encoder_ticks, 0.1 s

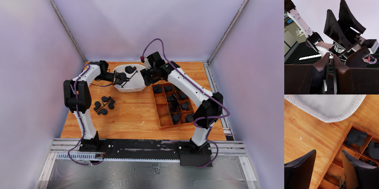R joints 37 106 102 -48 -2 2, 368 -23 207, 46 39 -80, 59 -80 -5, 50. L joints -4 116 93 -69 78 -63, 355 109 245, -7 -98 -21, 90 -15 41, 4. Camera -110 -2 853, 51 3 -86, 2 -100 -2
2465,3258,3213,1498,2021,2069,50,2007,3370,3108,1265,2935,1333,4

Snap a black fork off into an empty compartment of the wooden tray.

2516,3191,3245,1547,2003,2066,49,2007,3370,3108,1265,2935,1333,0
